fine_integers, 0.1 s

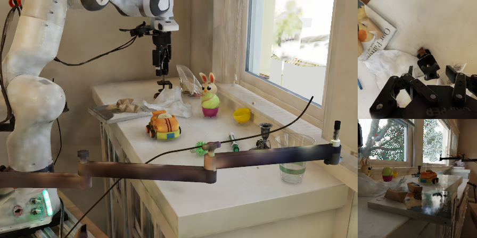R 619 274 109, -1 -1 -100, 82 58 -1, 75. Camera -326 -1121 515, 56 76 -33, 81 -59 0
61885,27386,10870,-14390,-27860,195,7532

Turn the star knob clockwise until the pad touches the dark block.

62277,27072,11095,-6427,-30734,70,7601
